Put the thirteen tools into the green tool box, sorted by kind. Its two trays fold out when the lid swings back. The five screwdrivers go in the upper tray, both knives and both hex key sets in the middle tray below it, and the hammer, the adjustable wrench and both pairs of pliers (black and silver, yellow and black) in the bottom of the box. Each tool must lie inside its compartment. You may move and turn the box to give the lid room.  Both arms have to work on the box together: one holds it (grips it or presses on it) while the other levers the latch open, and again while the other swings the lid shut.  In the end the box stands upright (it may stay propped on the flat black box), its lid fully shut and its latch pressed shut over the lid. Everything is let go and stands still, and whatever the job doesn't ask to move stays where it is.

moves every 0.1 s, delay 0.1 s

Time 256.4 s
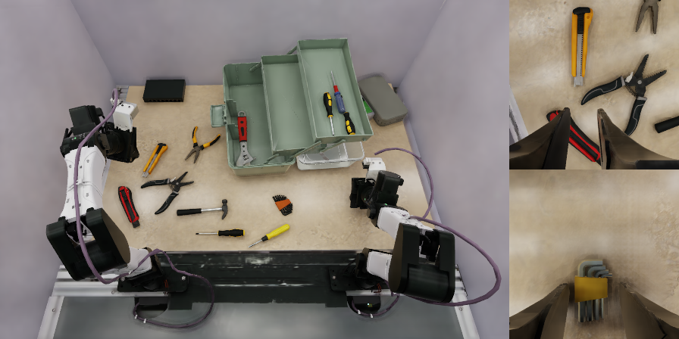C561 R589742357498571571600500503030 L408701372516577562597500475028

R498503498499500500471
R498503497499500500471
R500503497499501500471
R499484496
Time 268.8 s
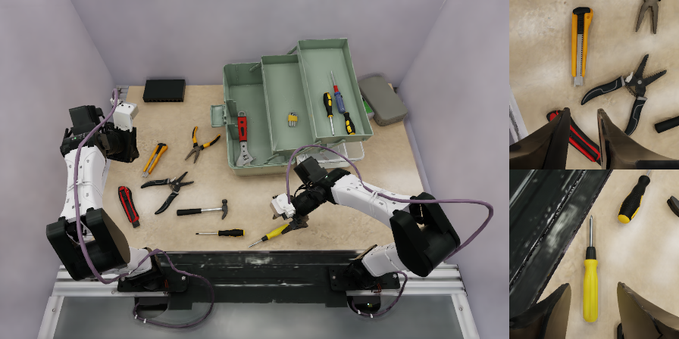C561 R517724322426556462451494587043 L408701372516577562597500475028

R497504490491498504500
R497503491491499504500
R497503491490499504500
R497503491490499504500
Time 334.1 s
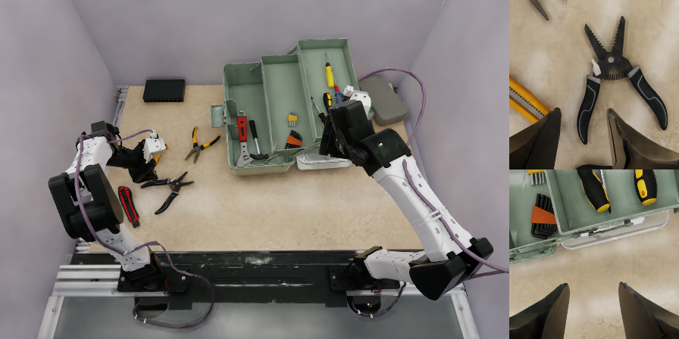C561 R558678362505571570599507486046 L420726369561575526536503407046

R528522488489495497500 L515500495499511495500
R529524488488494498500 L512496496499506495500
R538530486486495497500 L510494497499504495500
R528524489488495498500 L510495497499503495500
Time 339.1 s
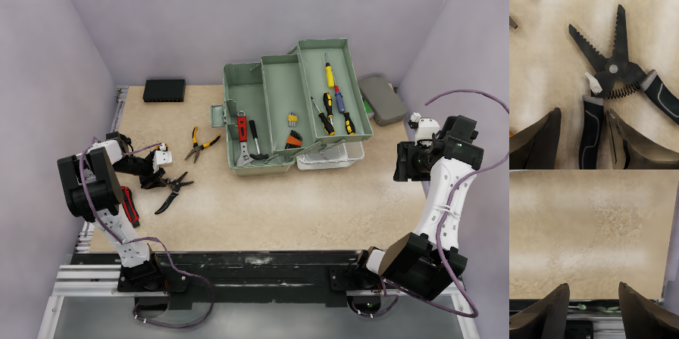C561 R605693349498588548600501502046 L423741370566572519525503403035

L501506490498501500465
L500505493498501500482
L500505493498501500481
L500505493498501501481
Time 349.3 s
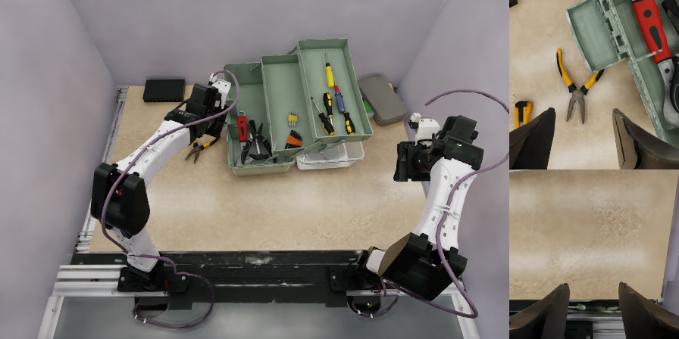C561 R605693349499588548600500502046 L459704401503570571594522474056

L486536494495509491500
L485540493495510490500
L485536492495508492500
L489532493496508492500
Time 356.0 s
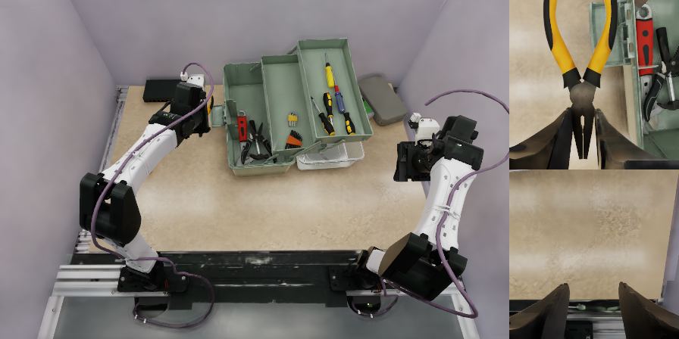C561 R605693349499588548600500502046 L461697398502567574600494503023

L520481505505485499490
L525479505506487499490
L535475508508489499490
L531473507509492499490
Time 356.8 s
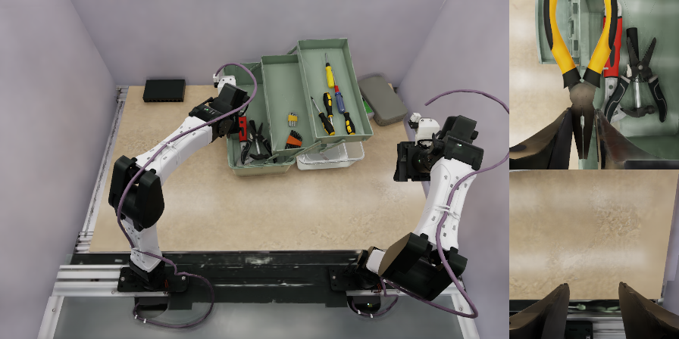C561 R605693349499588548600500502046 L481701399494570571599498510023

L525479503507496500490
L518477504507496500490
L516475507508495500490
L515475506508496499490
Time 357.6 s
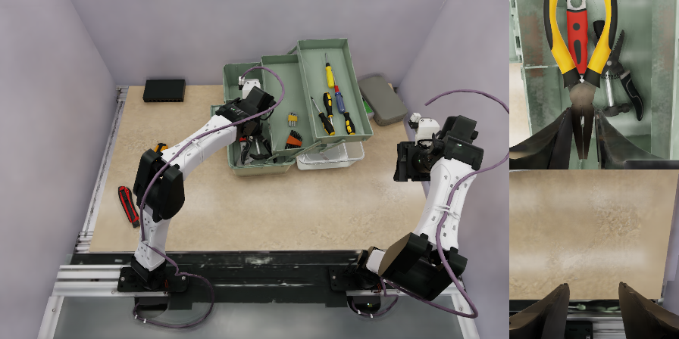C561 R605693349499588548600500502046 L494705399494571570600502506023

L508473504508496499490
L509473505508496499490
L506473504508496499490
L502473504508495498490
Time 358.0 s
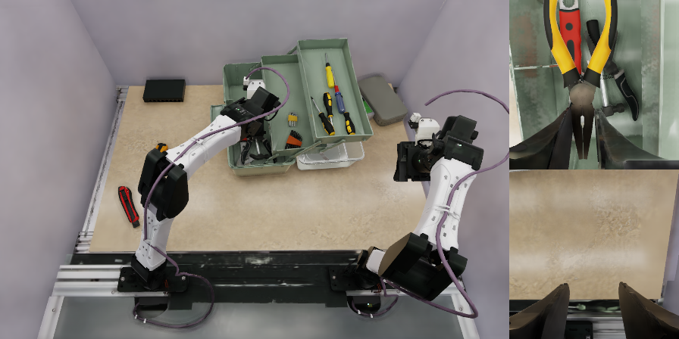C561 R605693349499588548600500502046 L497706399495571570600503504023

L500472504508495498490
L499471505508495498490
L499471505508495498490
L499471505508495498490
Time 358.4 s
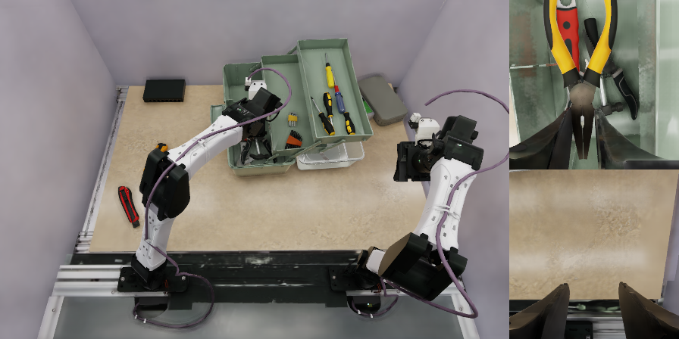C561 R605693349499588548600500502046 L497705399494571570600503505023

L499473505508495498490
L499480503506496498490
L498487500504498499490
L498490500
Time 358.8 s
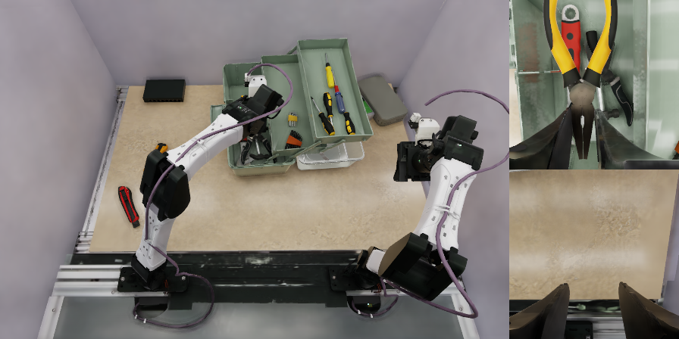C561 R605693349499588548600500502046 L497701401492567574600502509023

L498491500
L499491499
L500492499
L500493499
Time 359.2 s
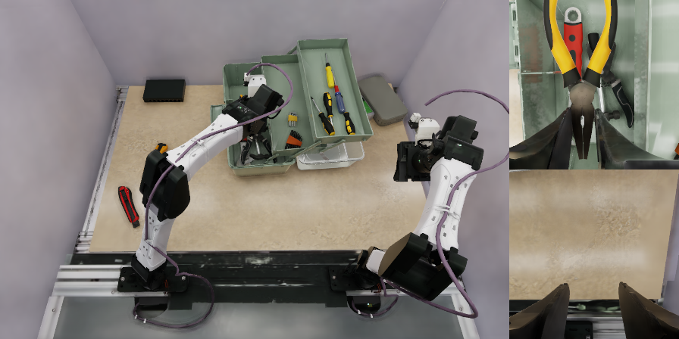C561 R605693349499588548600500502046 L497700401492566574600502509023

L500497500
hold
L501505500
L501505500
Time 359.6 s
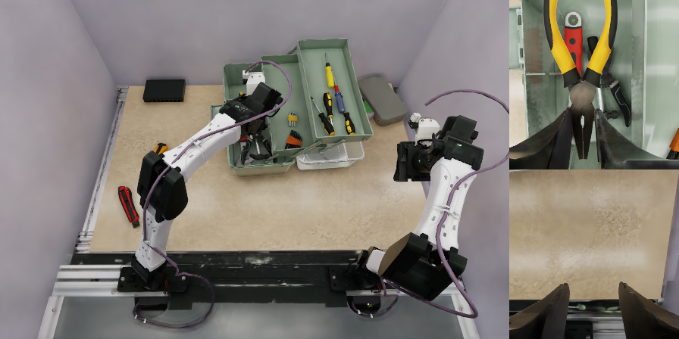C561 R605693349499588548600500502046 L497697401493565575600501509023

L501505500
L501505500
L501505500
L501505500
L501505500
L500505500
L500520502
L500534503
L499546504
L499547507
L501544511
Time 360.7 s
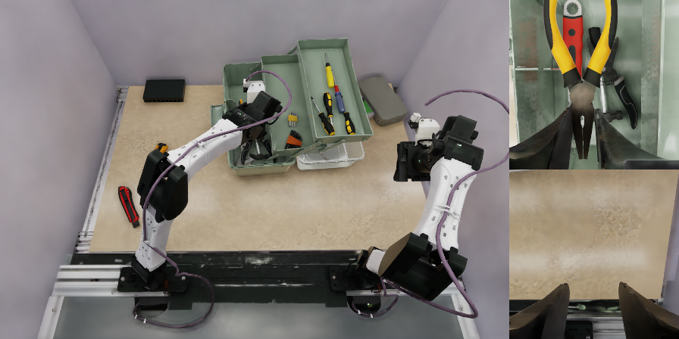C561 R605693349499588548600500502046 L496709400491567574600503509023

L502545513502501497490
L502549513
L500554513
L500548512
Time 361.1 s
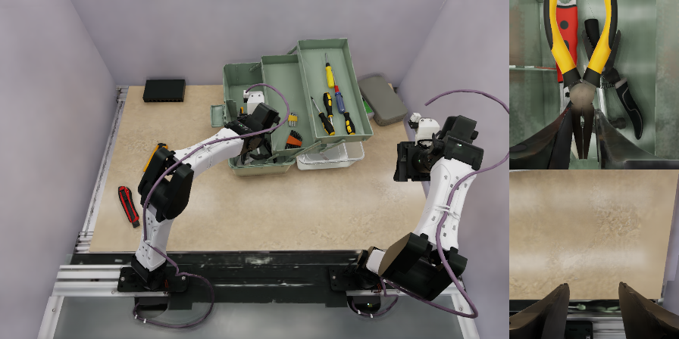C561 R605693349499588548600500502046 L496720401493565575600500509023

L501539511
L501524508499501499515
L501514507500501499515
L499510505499501500514
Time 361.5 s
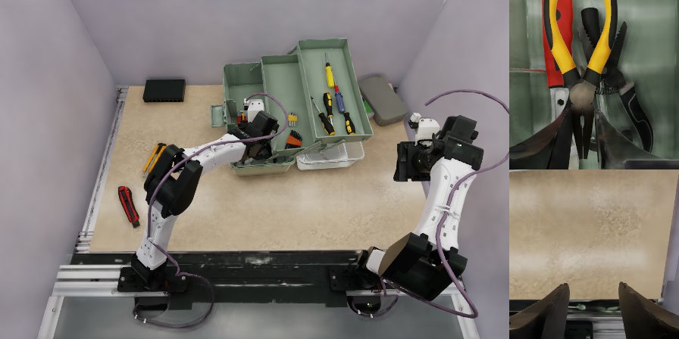C561 R605693349499588548600500502046 L497727403494564576600499509035

L496512502497501502500
L494495497496501503500
L494477495495500503500
L494458492496500503500
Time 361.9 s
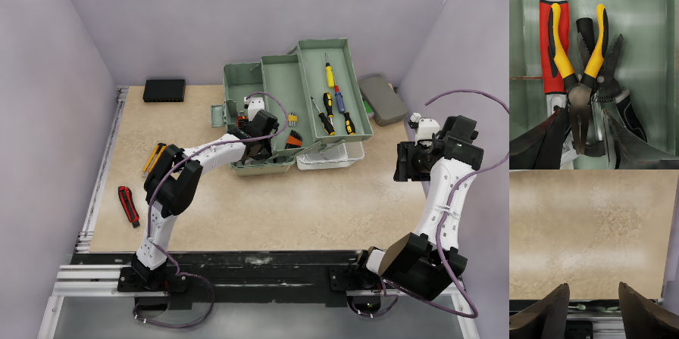C561 R605693349499588548600500502046 L497726404494564576600499508037

L496439492497500501500
L496429490
L494426488
L482438486496506502500
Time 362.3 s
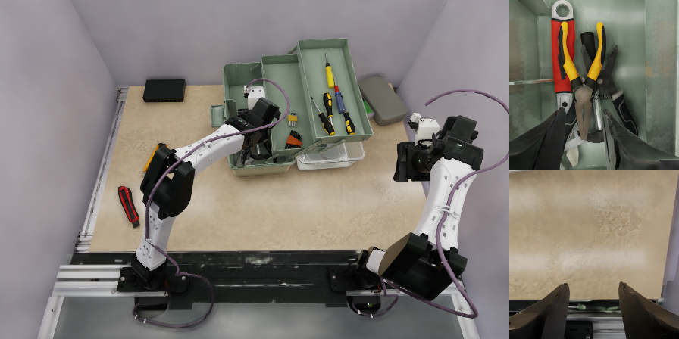C561 R605693349499588548600500502046 L498708405495563577600498508037

L471453482494512504500
L458474480493518505507
L450487483493522505507
L456500486493521505506
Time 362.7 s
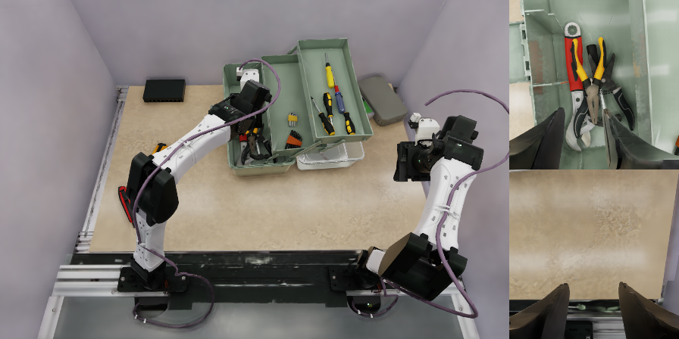C561 R605693349499588548600500502046 L488695401502564576600499498043

L464506490495521503506
L470508492496522502505
L468512489496523501500
L479506492498518500500
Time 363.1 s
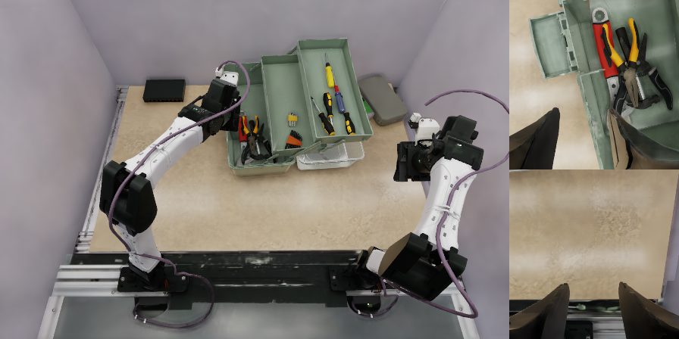C561 R605693349499588548600500502046 L474697398510569572599503483048

L476504494500516499505
L477507494501516498505
L471514492499517498500
L476510494499513498500
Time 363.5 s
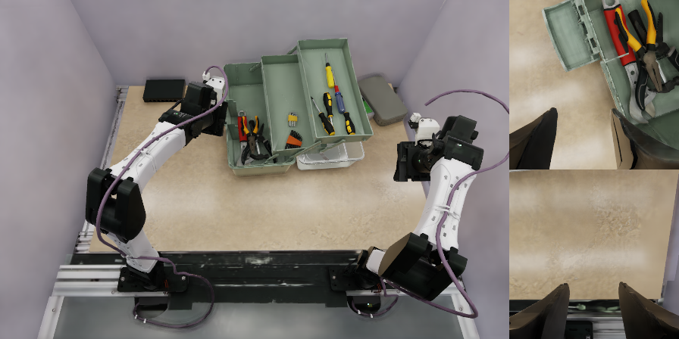C561 R605693349499588548600500502046 L464700397518570570596503473053

L477509496500512498500
L479511495501513498500
L474517492501514498500
L478513494501511498500
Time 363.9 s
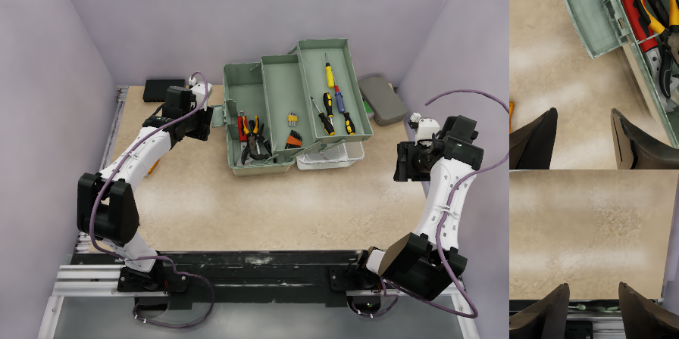C561 R605693349499588548600500502046 L454705396522570568594502467053

L477512496501509497500
L479512496502510497500
L474516494502510496500
L479513494501508497500
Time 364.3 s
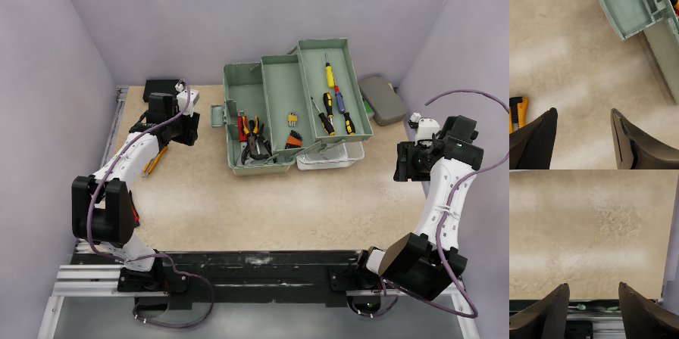C561 R605693349499588548600500502046 L443710395525569568593502464053

L479513495502507497500
L480512496503507497500
L474518495503507496500
L478514495502506496500
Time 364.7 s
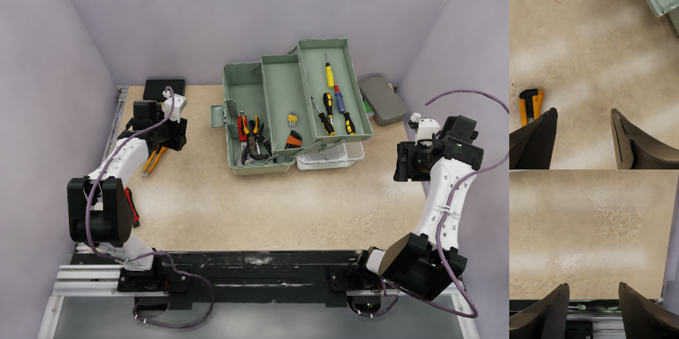C561 R605693349499588548600500502046 L433715394525569568593502463053

L478513497503505496500
L479515497503505496500
L476520496502504496500
L479520495501503496500
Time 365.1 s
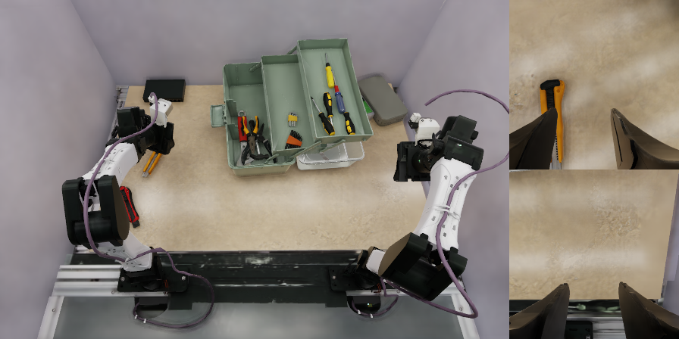C561 R605693349499588548600500502046 L423717394525565571594503465053

L483519497500503496500
L489519497500504496500
L491518496500503495500
L491518495499503495500
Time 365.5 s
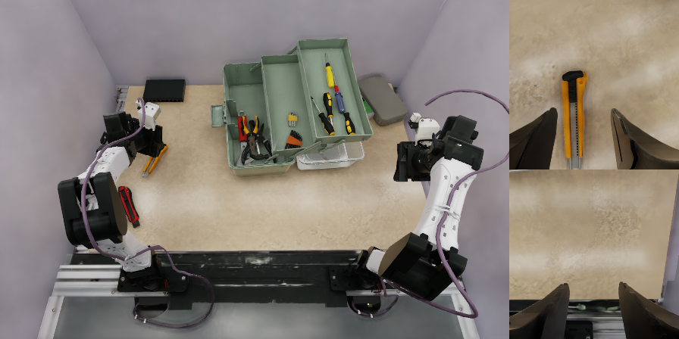C561 R605693349499588548600500502046 L415720394523563574594504467053

L493517495499502495500
L497516496499503495500
L499516496498503495500
L500516495498503495500
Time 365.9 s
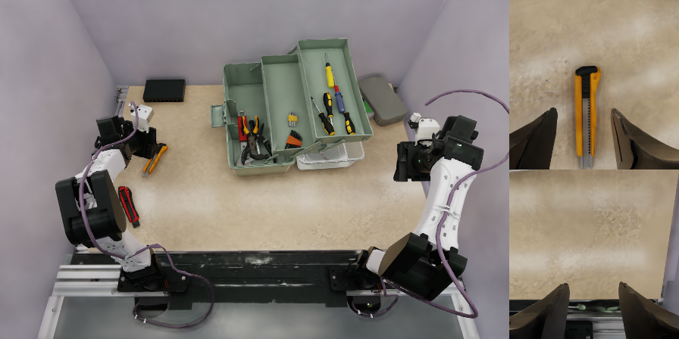C561 R605693349499588548600500502046 L411721394521562576595505469053

L499516495498503495500
L499515495498503495500
L502515495497504495500
L505514495497504495500
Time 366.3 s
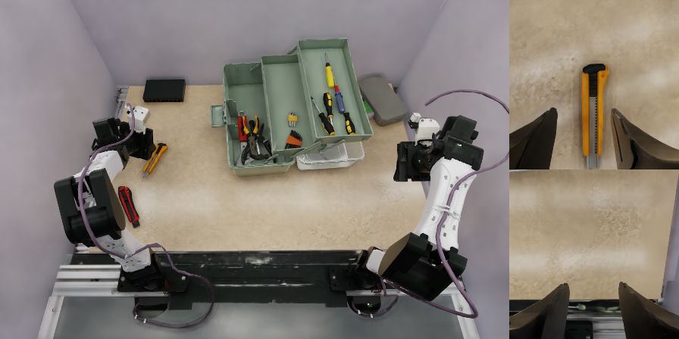C561 R605693349499588548600500502046 L408722394520561577596505471053

L508513495497505495500
L508512495497504495500
L508512495497504496500
L508512495497504496500
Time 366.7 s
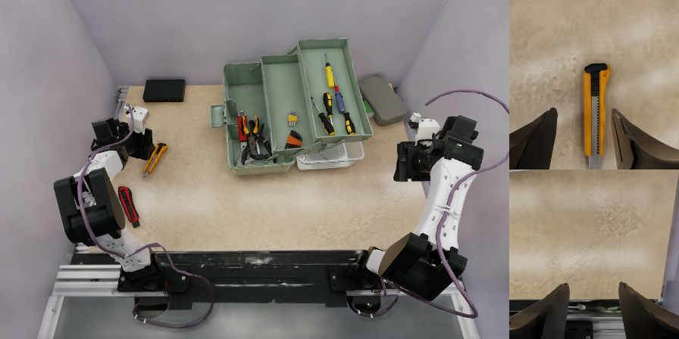C561 R605693349499588548600500502046 L408722394521561576595504470053

L507512495497504496500
L505508496497503497500
L503504497498502498500
L502501498
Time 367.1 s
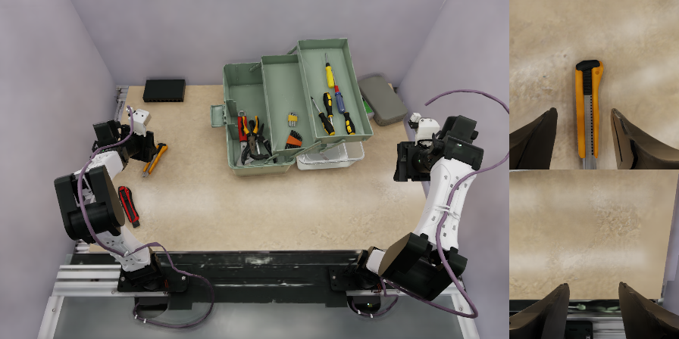C561 R605693349499588548600500502046 L410725393526562574594501467053

L501500498
hold
hold
hold
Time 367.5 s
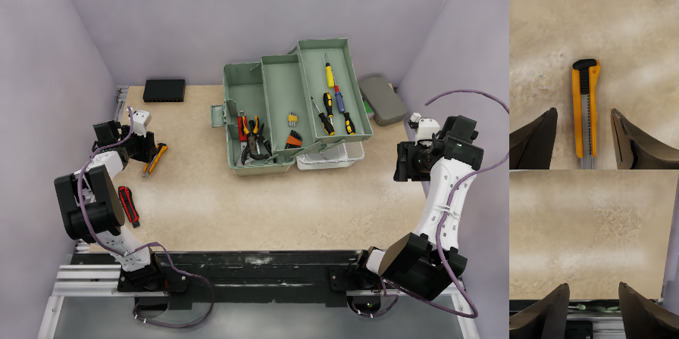C561 R605693349499588548600500502046 L410726392527562574594500466053

hold
L499498501
L498497502
L498497502
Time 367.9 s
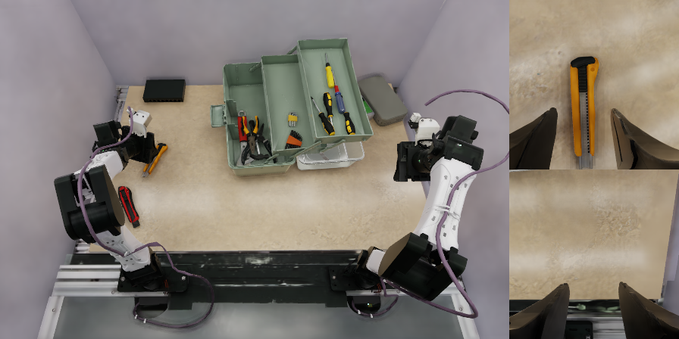C561 R605693349499588548600500502046 L410726392527563573594499467053

L497512501
L496526499
L496535499
L498541498
L499533501
L499524505504501501500
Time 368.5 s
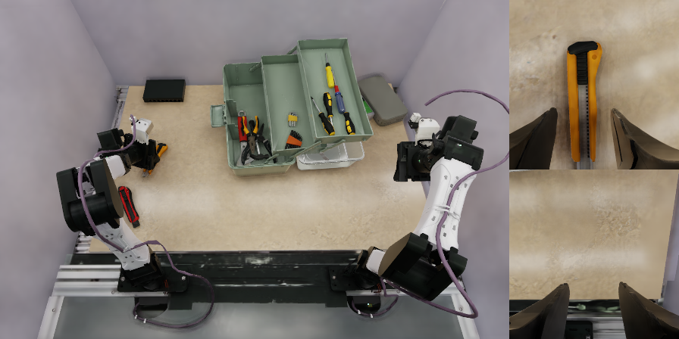C561 R605693349499588548600500502046 L409738390527565571594497467053

L498517506505500501500
L499514505505500501500
L500509504504500501500
L501505502
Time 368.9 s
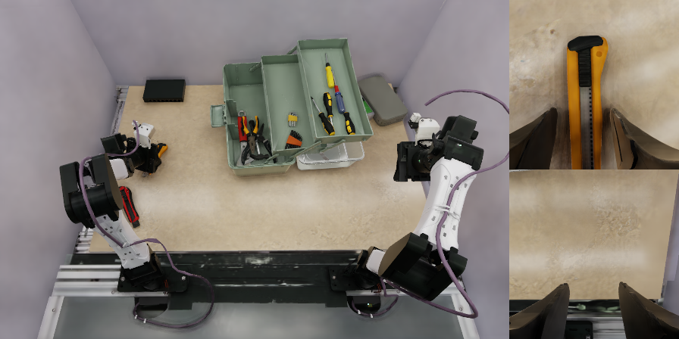C561 R605693349499588548600500502046 L409741392526563574594500467053

L502505499
L502505498
L502506498500500500460
L502506498500500500460
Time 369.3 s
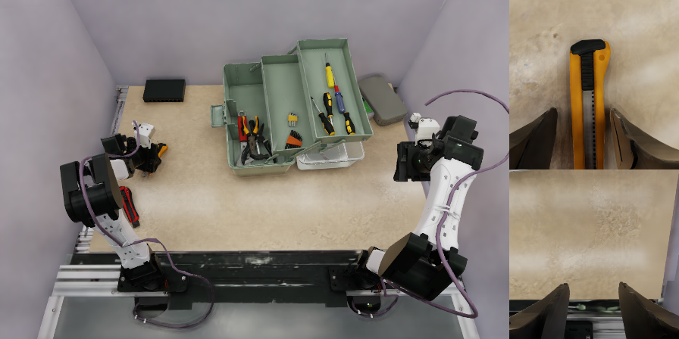C561 R605693349499588548600500502046 L409741392526562574594500467043

L502506498500500500460
L501506498499500500471
L501506497498500500471
L501506497498500499471
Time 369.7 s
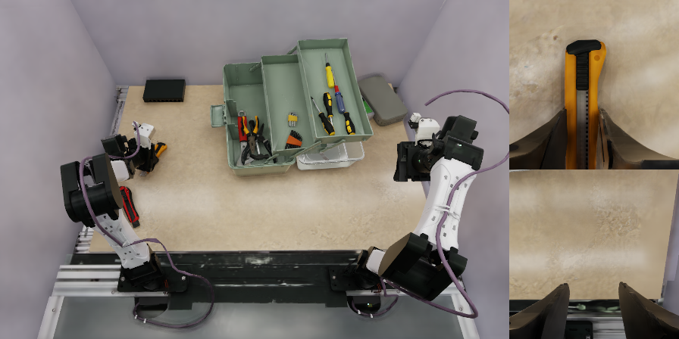C561 R605693349499588548600500502046 L409741393526561575594501467030

L502486496
L502467496
L514449497498498500490
L524431501500497502490
